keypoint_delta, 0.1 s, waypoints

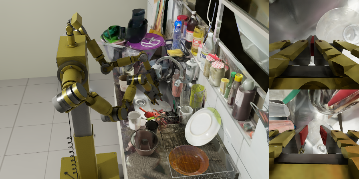R 183 1274 1701, 41 82 39, -65 56 -51, 32. L 199 1368 1966, 39 91 -17, -43 1 -90, 0. Camera 1462, 0 56 83, 100 0 0

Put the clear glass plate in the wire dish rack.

R457568523462511520475510492 L500499500500501501500501501
